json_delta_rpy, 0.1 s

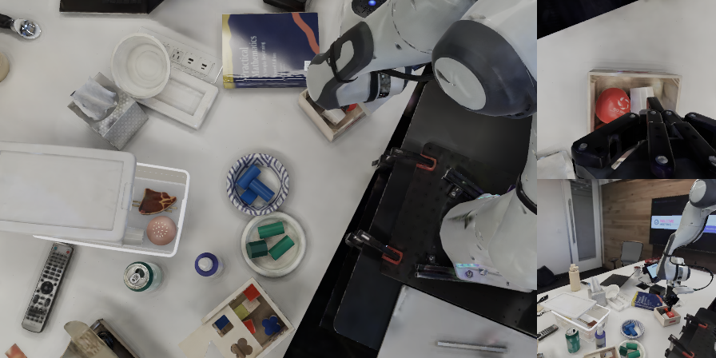R 345 -191 107, -7 16 -98, 45 89 11, 0. Camera 355 257 1264, 7 -19 -98, -93 -38 0

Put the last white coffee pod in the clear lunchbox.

{"arm": {"position": {"x": -0.4, "y": 0.2, "z": 1.2}}}
